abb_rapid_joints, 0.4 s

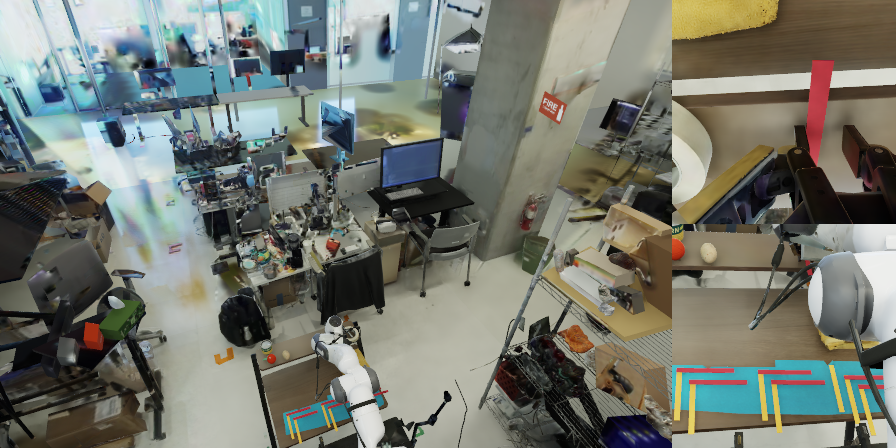R joints -1 65 -6 -60 12 146 -11, 855 -59 145, 34 1 -94, -1 100 1, 31. Camera -528 370 2040, 77 -27 -57, -33 -95 0
MoveAbsJ [-0.6,65.4,-6.0,-59.8,11.8,145.6,-11.1], vmax, fine, tool0;
g_MoveTo 31.3;

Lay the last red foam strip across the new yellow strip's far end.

MoveAbsJ [-0.9,67.1,-6.2,-57.0,10.4,144.2,-9.5], vmax, fine, tool0;
g_MoveTo 31.5;
